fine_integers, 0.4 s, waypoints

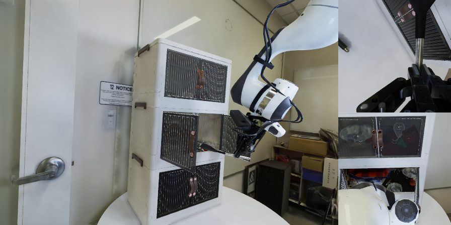R 550 -94 350, 48 2 -88, 73 -56 39, 9. Camera 143 555 536, 82 -57 -3, -57 -82 6
54962,-9372,35016,25129,13479,6540,872

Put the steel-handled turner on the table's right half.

50359,-11976,19437,26337,10847,3398,9
